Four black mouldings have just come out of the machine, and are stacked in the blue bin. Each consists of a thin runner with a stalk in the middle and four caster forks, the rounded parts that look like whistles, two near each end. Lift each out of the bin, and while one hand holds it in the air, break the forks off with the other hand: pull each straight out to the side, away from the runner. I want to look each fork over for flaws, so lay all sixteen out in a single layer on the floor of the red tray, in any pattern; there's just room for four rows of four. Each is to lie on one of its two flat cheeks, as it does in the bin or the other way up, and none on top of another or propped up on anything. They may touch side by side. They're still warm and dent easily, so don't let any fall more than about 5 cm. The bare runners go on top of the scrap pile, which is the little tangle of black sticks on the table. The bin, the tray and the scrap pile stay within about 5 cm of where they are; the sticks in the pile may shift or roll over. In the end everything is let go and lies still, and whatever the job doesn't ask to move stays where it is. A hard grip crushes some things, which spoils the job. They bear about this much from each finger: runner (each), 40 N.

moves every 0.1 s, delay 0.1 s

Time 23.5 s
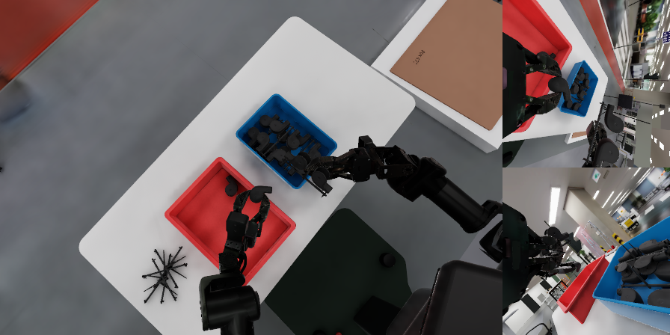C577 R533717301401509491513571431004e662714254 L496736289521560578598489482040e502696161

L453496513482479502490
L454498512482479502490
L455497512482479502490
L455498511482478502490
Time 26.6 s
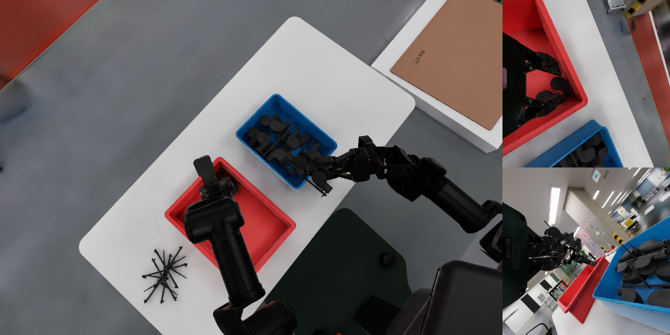C577 R533717301401509491513571431004e662714254 L465761301484590540592499539046e505681207

L497452491
L502443487504501499500e480495476
L510438485507503498500e480499472
L523446483513507496500
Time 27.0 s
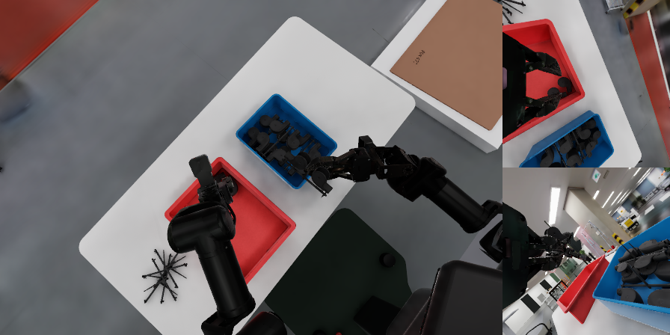C577 R533717301401509491513571431004e662714254 L467740295487589544593496537046e501682198

L544457486519510492500
L552468483520511490500
L554469484521512490500e498523440
L554470484521512490500e498515436
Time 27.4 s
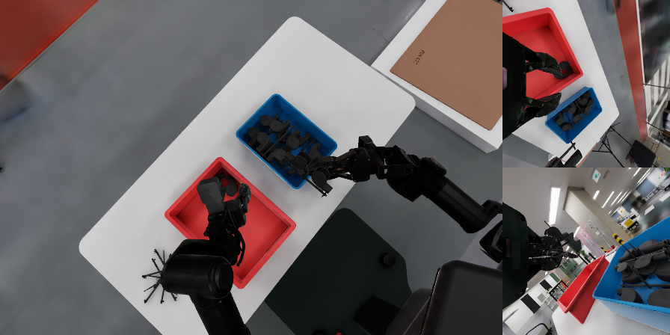C577 R533717301401509491513571431004e662714254 L488723291508572569595473516046e500692179

L555473482519512491500
L558472483520512491500
L557470483521512490500
L556472482520512490500
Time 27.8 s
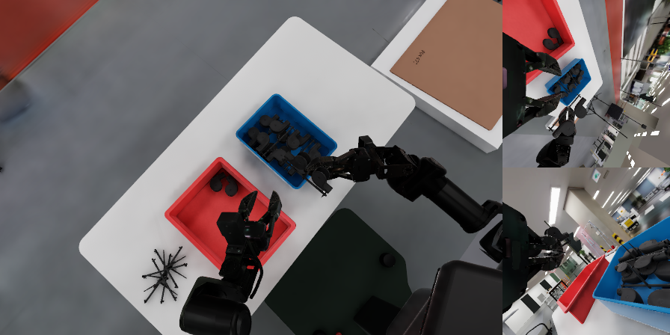C577 R533717301401509491513571431004e662714254 L512709285531545584590459488046e503698158

L555473483519511490500
L549480493515509492500
L543488503512507493500
L531495512507504496500
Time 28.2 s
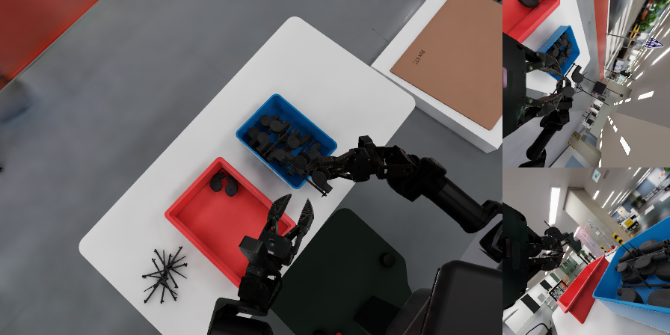C577 R533717301401509491513571431004e662714254 L532699282547520586582455466046e511703148

L520503516
L508501511
L502500503
hold
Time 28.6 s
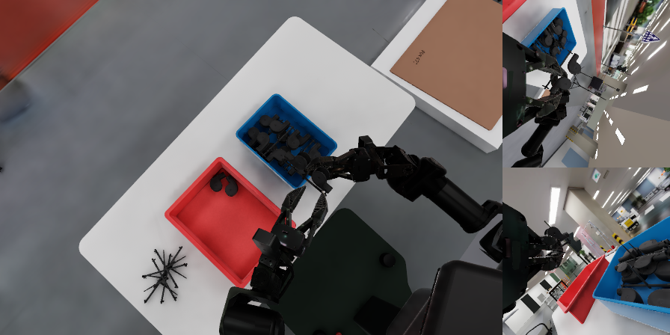C577 R533717301401509491513571431004e662714254 L537700286548518586581454464046e514706152

hold
L504503509500500500506
L508505518500500500506
L512504519500500499505
L510503516
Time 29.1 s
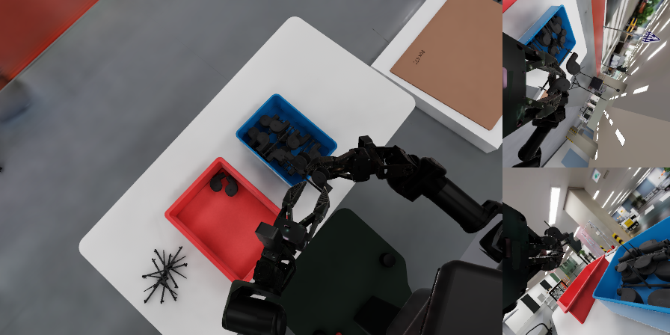C577 R533717301401509491513571431004e662714254 L539701291548518586581454465051e515708156

L509503515
L508503515
L505501508
L502500503
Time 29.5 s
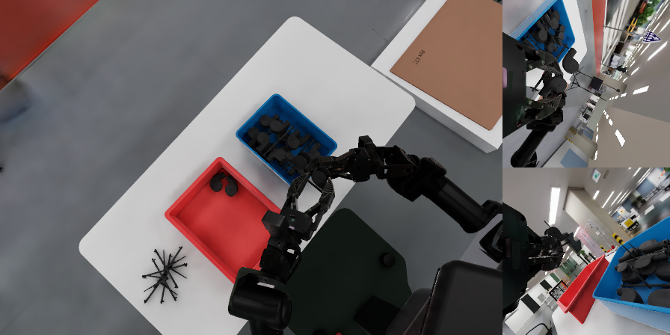C577 R533717301401509491513571431004e662714254 L543702296548518586581453464052e516709160

L499499501
hold
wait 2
L500500500500500500478
L500500500500500500478
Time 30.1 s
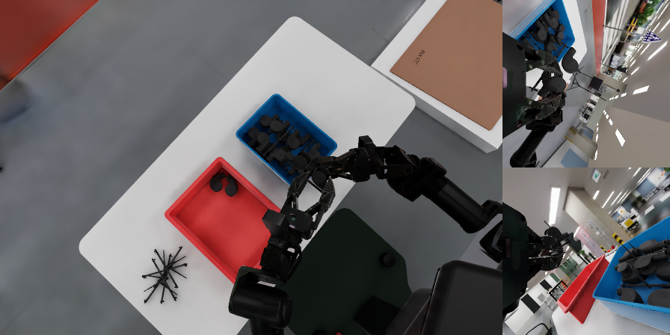C577 R533717301401509491513571431004e662714254 L542702296548518586581454465047e516709161

L500500500500500500484
L501500500500500500490
L501500500500500500490
L500500500500500500490
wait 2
L504492504
L507484507
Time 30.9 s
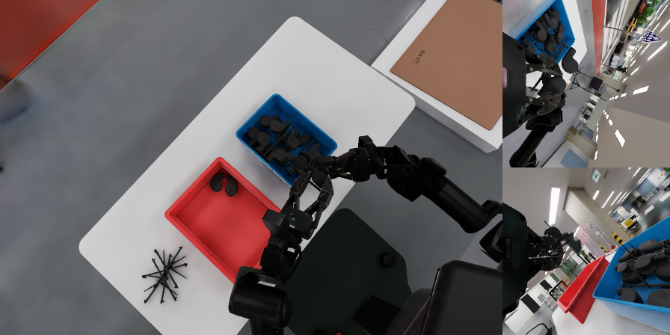C577 R533717301401509491512571431004e662714254 L542702297547519586581453466041e516709162

L507477506
L505474503
L488477492500500501490
L477477480500499502490
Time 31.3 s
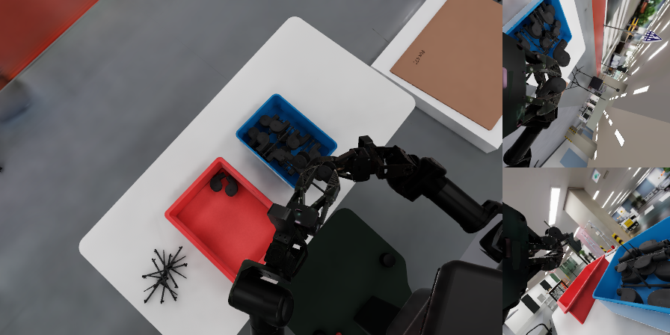C577 R533717301401509491513571431004e662714254 L545693297549518585580452464041e513707165

L455499482492494506490
L445520487484490509490
L439532492480488511490
L440536494479488511490
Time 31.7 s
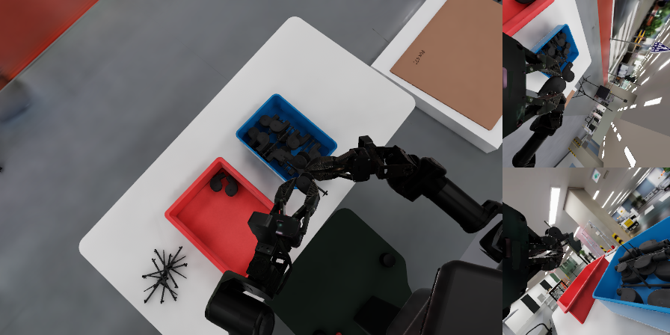C577 R533717301401509491513571431004e662714254 L525700290536540584589457483041e506701166

L440538496478487511490
L442539496478488510490
L444539496478489510490e475467516
L443540495478488511490e475463517
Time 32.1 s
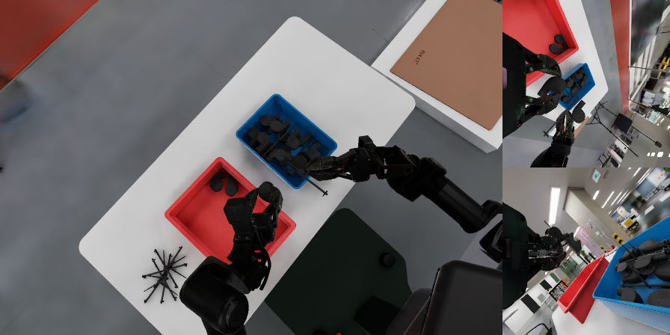C577 R533717301401509491513571431004e662714254 L501717288513569571594470512041e498692174

L441542494477488512490
L444541494477488510490
L453547496481490508490
L460553497484491507490e499483526
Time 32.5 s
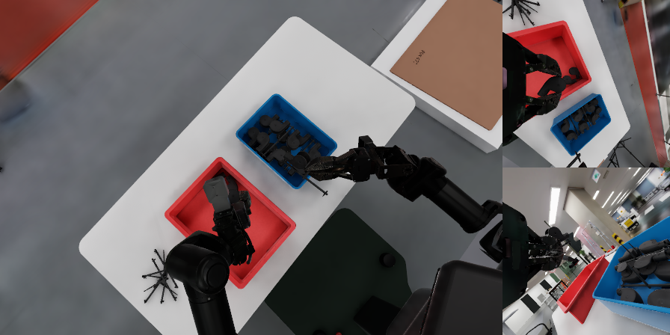C577 R533717301401509491513571431004e662714254 L477735286490588546593492535041e494682184

L481558498490495504490e501494512
L493559499496499503490
L502551498
L504541496
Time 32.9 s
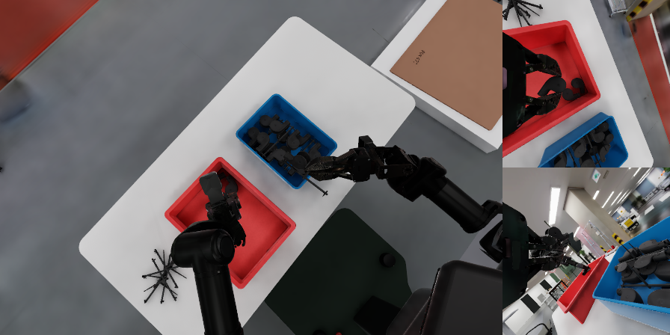C577 R533717301401509491513571431004e662714254 L472757286485591538592499539041e495681188

L502528499
L502523498
L501519499
L501519498
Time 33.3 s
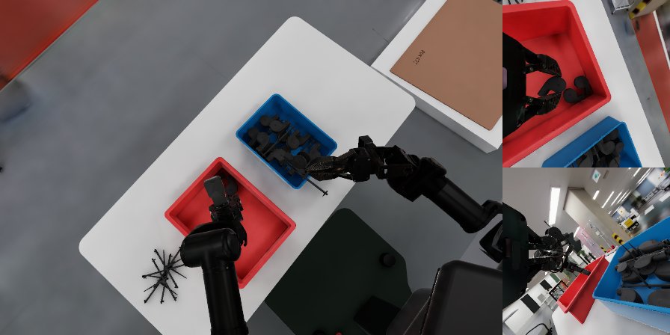C577 R533717301401509491513571431004e662714254 L472767286485591538592499539041e497684188

L501512499
L501505499
hold
hold
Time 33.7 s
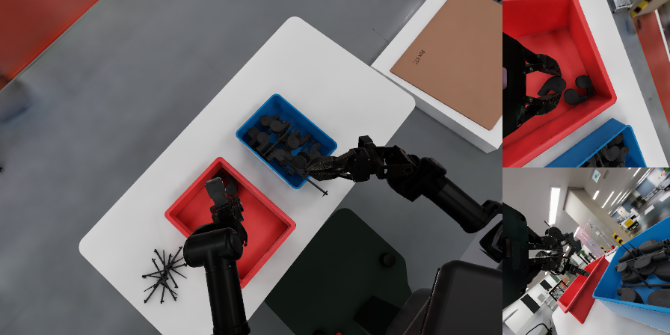C577 R533717301401509491513571431004e662714254 L473769285485591538592499539041e497685189

hold
L500500500500500500514
L500500500500500499507
hold
hold
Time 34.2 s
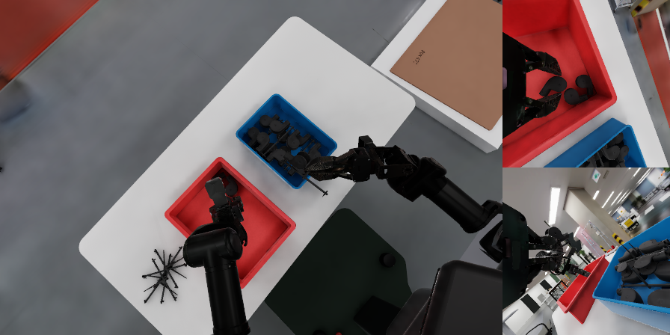C577 R533717301401509491513571431004e662714254 L473770285486591538592498539048e497685189

hold
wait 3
L500491500
L500482500
L499472502
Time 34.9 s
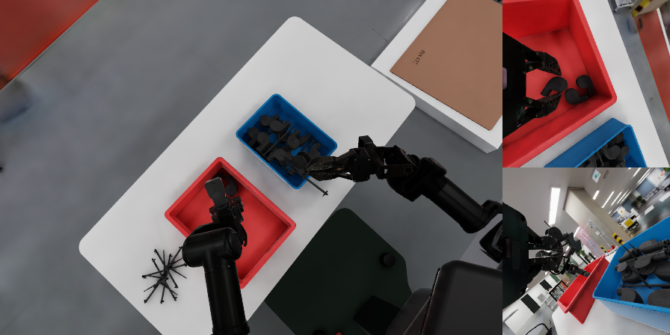C577 R533717301401509491513571431004e662714254 L473767285486592537592498539048e496684189

L499469501
L497457501
L496447500
L502438503506505501500
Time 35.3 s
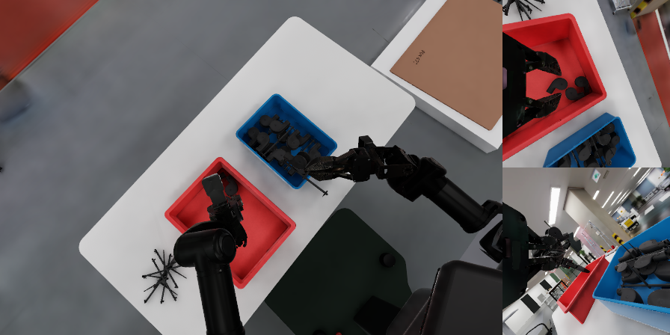C577 R533717301401509491513571431004e662714254 L473750284486592537592498539048e494680186

L510436504511511500500
L519451504516517500500
L525466505520521500500
L531476503520522499500e491496448
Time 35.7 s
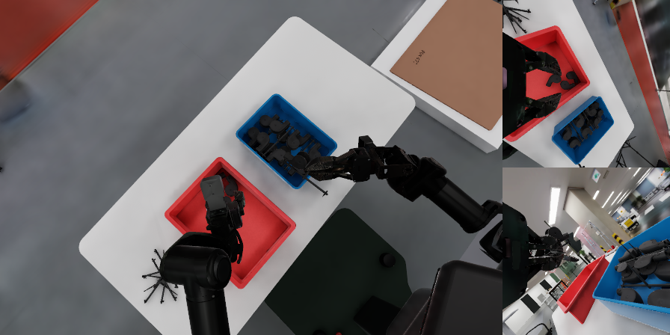C577 R533717301401509491513571431004e662714254 L480729287498581559598491516048e489676175

L533478502520522499500e495495453
L532479501519523500500
L534480500519523499500
L533480501519522499500
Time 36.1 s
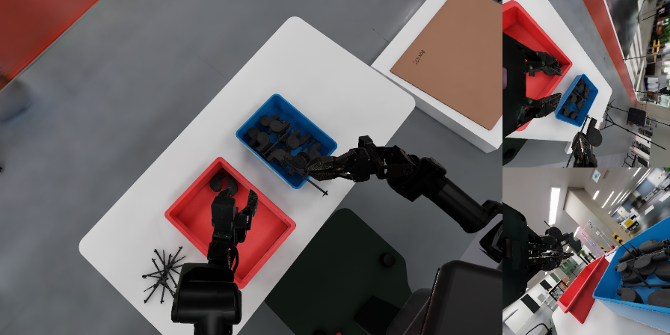C577 R533717301401509491513571431004e662714254 L493717290522559578597491479048e488676159

L532481501518522499500
L531481501519522498500
L528481502519521498500
L527483502518521498500
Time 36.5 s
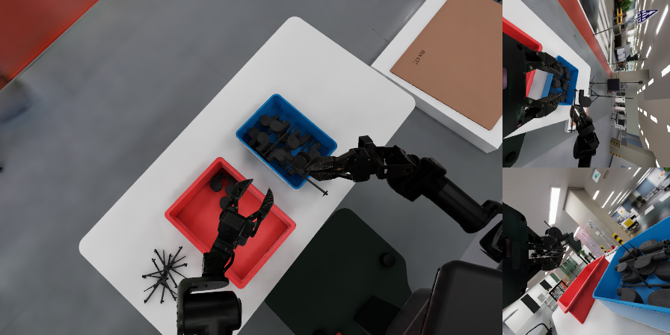C577 R533717301401509491513571431004e662714254 L506707291549535580585502447048e490679156

L529480503519521498500
L528485508516517498500
L529490514512514498500e512522531
L525497516507508499500e511517526
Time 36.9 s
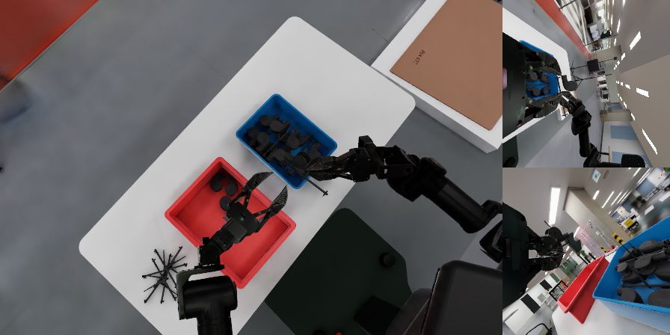C577 R533717301401509491513571431004e662714254 L519700294571517568567516427048e493685163

L517500517503501499500
L508501509
L504502502
hold
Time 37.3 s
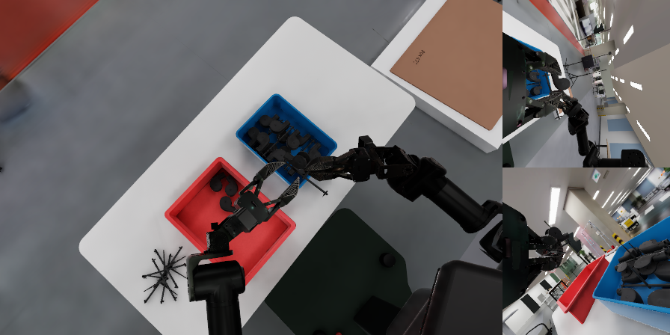C577 R533717301401509491513571431004e662714254 L524700298572514568566517427048e495689169

hold
L506503506499498498500
L513505513497496497500
L518505512498498498500
L516503511
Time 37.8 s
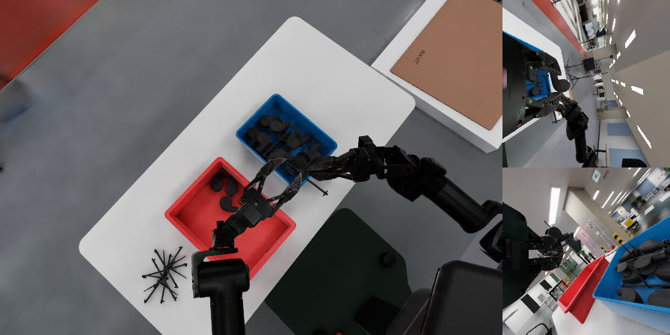C577 R533717301401509491513571431004e662714254 L527701302569514571569514429048e496690171

L513504511
L512504511
L507502506
L502501501
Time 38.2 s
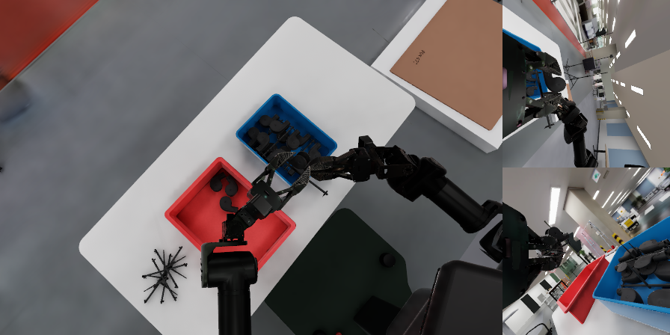C577 R533717301401509491513571431004e662714254 L531702306569514571569514429048e497691174

hold
hold
L500501500499500500480
L500501500499500500480
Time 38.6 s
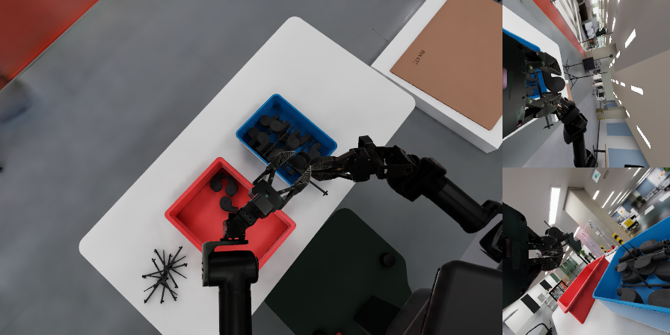C577 R533717301401509491513571431004e662714254 L531702306569514571569514429044e497691174

L500499500500500500485
L500499500500500499489
L500499500500500499489
L500500500500500500489
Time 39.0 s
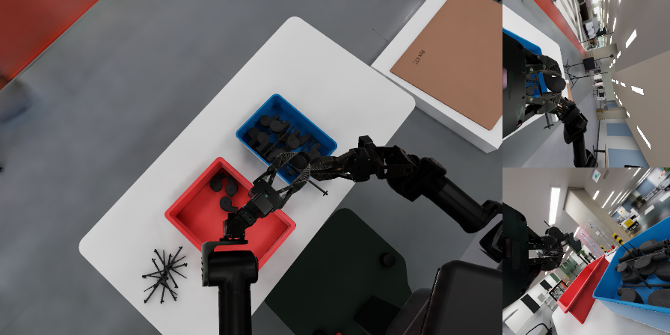C577 R533717301401509491513571431004e662714254 L531702306569514571569513429039e497691174

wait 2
L503492504
L506485507
L506477508
L505475506
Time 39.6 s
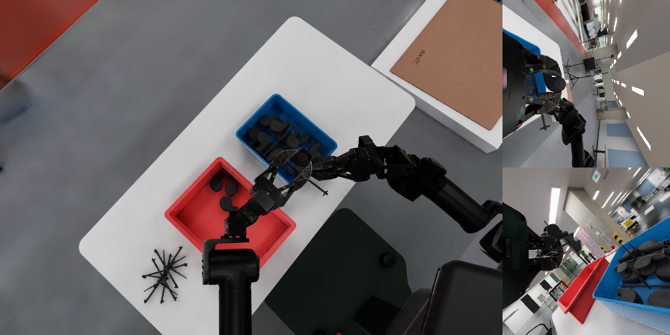C577 R533717301401509491513571431004e662714254 L533698308569515570569513429039e496689174

L492477493
L483477481
L464494479493491501490
L455509481487484501490
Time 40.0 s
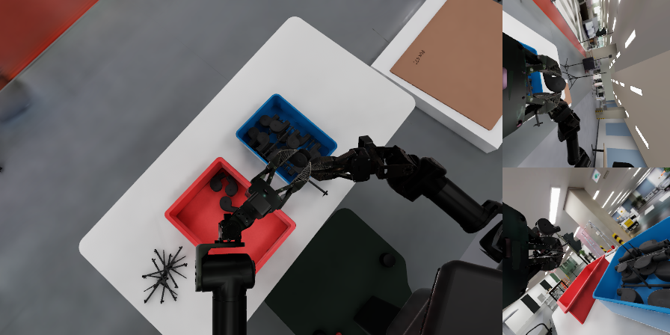C577 R533717301401509491513571431004e662714254 L525692303566517573573510432039e493685170

L453521483483482502490
L453527487481480502490
L453528488481479502490e497493490
L453528488481480502490e498496497
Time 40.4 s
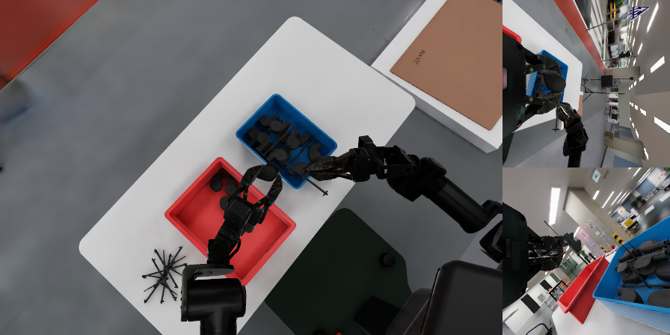C577 R533717301401509491513571431004e662714254 L505704297541541582590496457039e490680161

L454527488481480501490
L453527489481479501490
L451526490481479501490
L451527489481479501490
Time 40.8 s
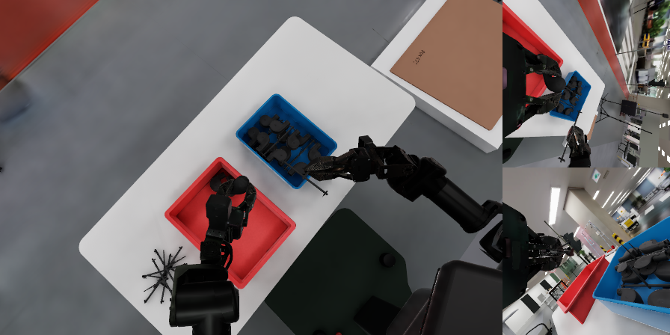C577 R533717301401509491513571431004e662714254 L485717291516564575599488489039e489678166

L451527489481479502490
L452527490481479501490
L452528490481478500490
L451529489481478500490
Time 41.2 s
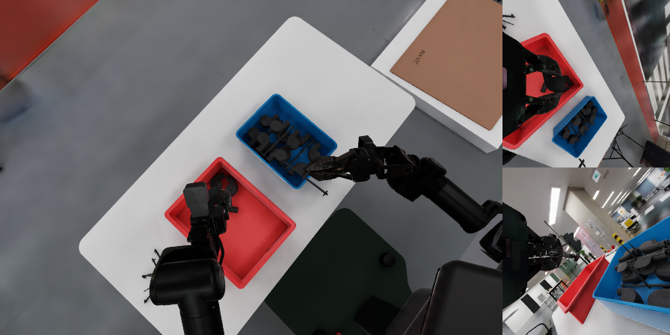C577 R533717301401509491513571431004e662714254 L464730286493584554597493524039e490676180

L458539491485483500490
L462548493488486500490
L474556494492492500490e506494521
L484554498497498500490e506501513
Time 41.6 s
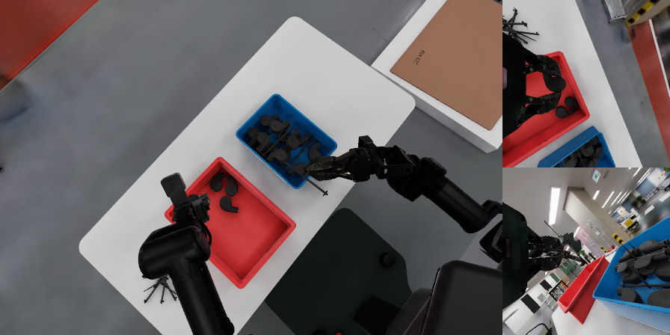C577 R533717301401509491513571431004e662714254 L450748285484591539590497543039e493673194

L489546494
L497536496
L500527498
L500522497
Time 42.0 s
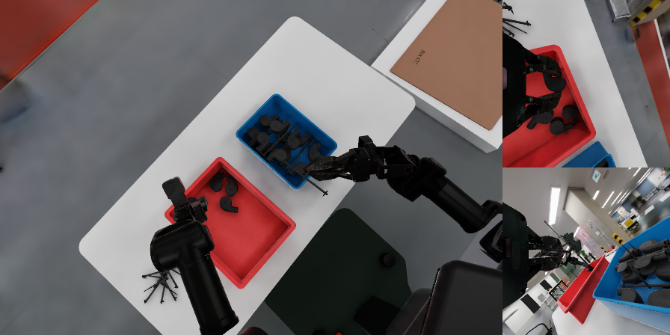C577 R533717301401509491513571431004e662714254 L446763284484591537590499543039e496675198

L500519498
L501519498
L501512498
L501505498
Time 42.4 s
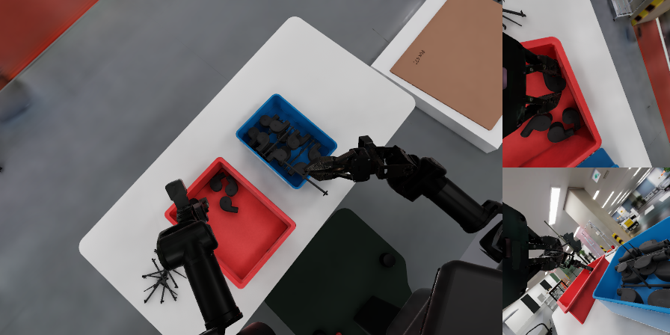C577 R533717301401509491513571431004e662714254 L446769283484592537590499543039e497676199

hold
hold
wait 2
L500501500500500500514
L500501500500500500507
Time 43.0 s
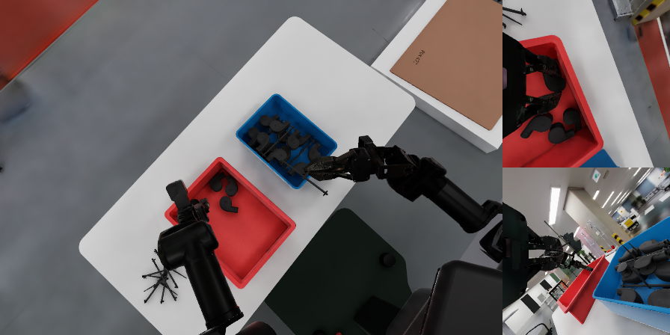C577 R533717301401509491513571431004e662714254 L446770283484592537590499543041e498677200

hold
hold
hold
hold
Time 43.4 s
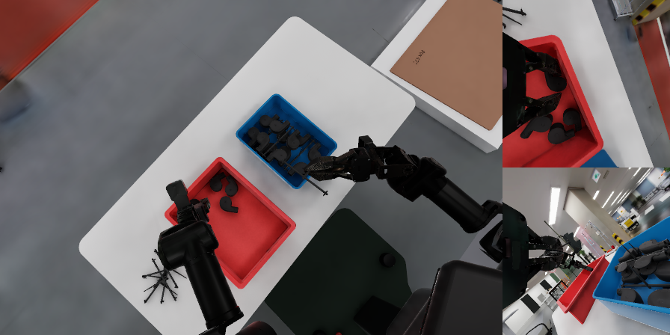C577 R533717301401509491513571431004e662714254 L446770283484592537590499543046e497676199

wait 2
L500491500
L500483500
R492503500506501498497e503498509 L499474501
R484505501512503497497e502498511 L499471502
R477504500517504497497 L502462502
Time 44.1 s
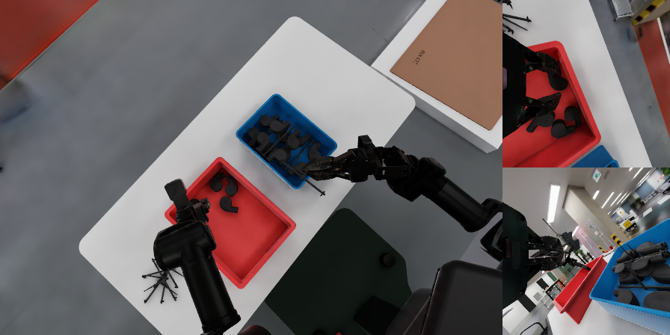C577 R530719302401512495513577437004e661714255 L447762283484592536590499543046e495675197

R473505500520504497497 L506453502
R470503500520505497497 L515444503504500499500
R469503500520505497497e489503509 L523440502506499498500
R469502499520505498497e489502512 L539453499513497494500
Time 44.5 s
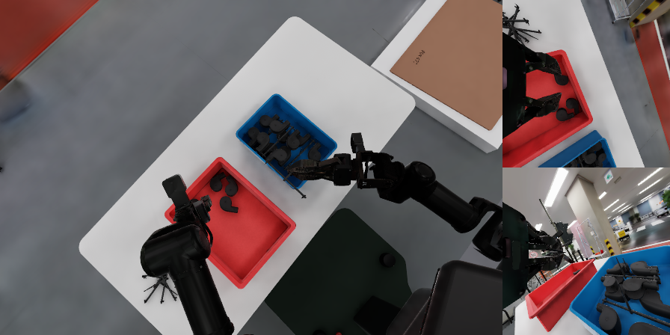C577 R519723303402518508514591462004e656716256 L453742282484591538590497544046e493677189

R470505498521504497497 L554468497520495490500
R469505497520504497497 L559483490521493487500e516552440
R470505499519505497497 L560485491522493487500e521545435
R476503498514504498497e486502510 L560489488521494489500
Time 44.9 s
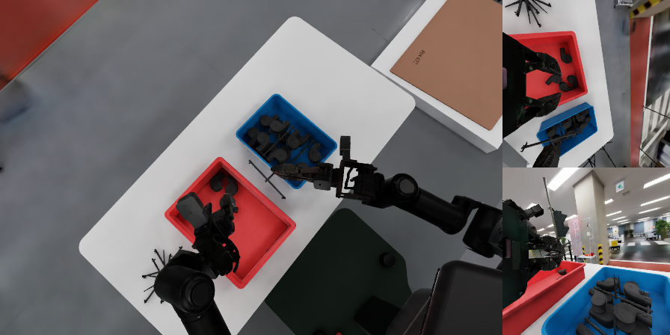C577 R507727304404520521519598492004e651717259 L476730282493577563583469547046e500693171

R481501498510502499497e491500515 L564488489521494488500
R490501498506500499497 L555489490518495490500
R496499499 L548491491516496491500
L531498500510497494500
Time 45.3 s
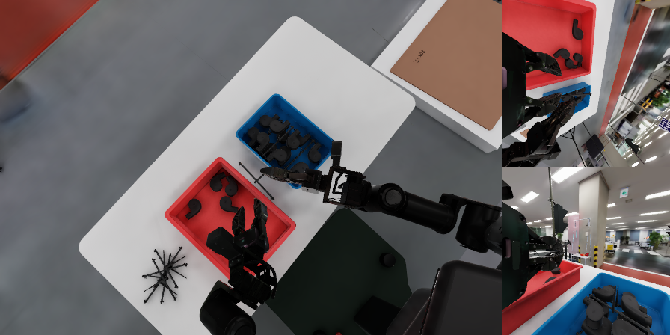C577 R502727303405519524520598499004e647718262 L499725279498557582573445540046e514707154

Re504497511 L517505507505498497500
Re504497511 L506503507
L505501502
hold
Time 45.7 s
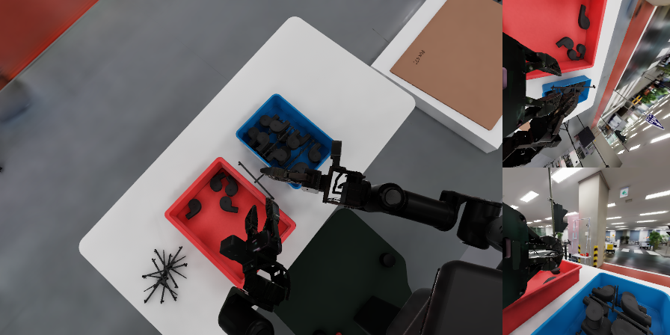C577 R502727303405519524520598500004e648717263 L503727281498554584571441539046e521711151

hold
hold
hold
hold
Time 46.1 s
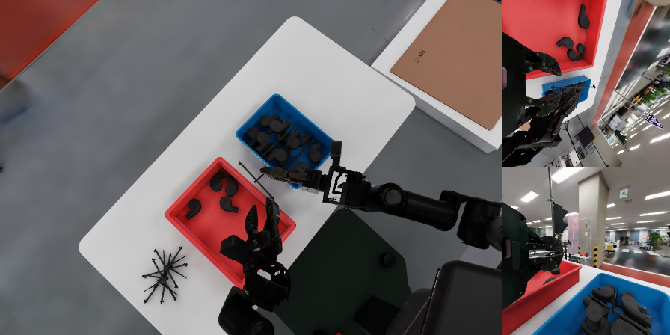C577 R502727303405519525520598500004e648717263 L503727281498554584571442539046e521711151

hold
hold
hold
L502503509500500500476
L505505519500500500476
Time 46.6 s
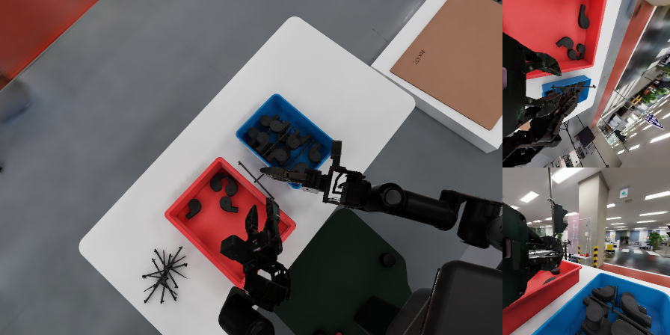C577 R502727303405519525520598500004e648717264 L504727282498554584571442539040e521711152

L505507522500500499482
L502507520500500500494
L500509517
L500509515
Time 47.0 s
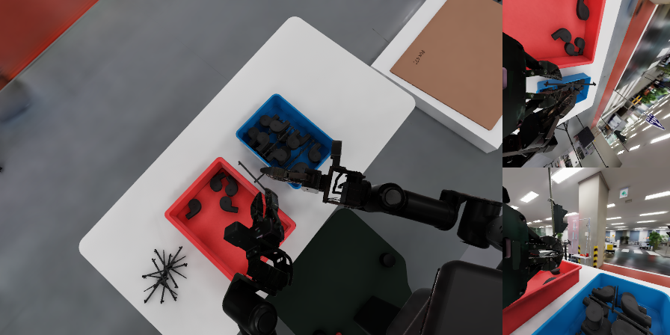C577 R502727303405519525520598500004e648717264 L505730290498554584571441539023e522712158

L499505508
L499501502
hold
hold
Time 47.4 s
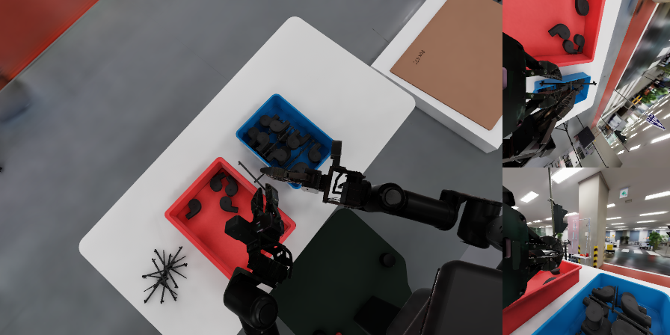C577 R502727303405519525520598500004e648717264 L505731292498554584571441539023e522712160

hold
L499500500500500500477
L499500500500500500477
L499500500500500500486
hold
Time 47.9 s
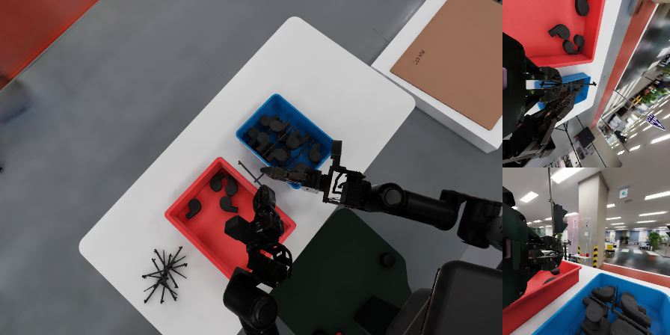C577 R502727303405519525519598500004e648717264 L505731292498554584571441539005e522712160

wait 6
R500500499500500500540
R500500499500500500540
R500500500500500500540
R501500500500500500527
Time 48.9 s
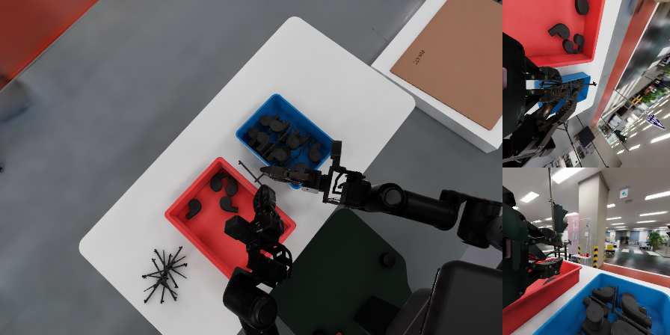C577 R502727303405519525519598500041e648717264 L505731293498554584571441539005e521712160

R501500501500500500515
R500501501500500500508
hold
hold
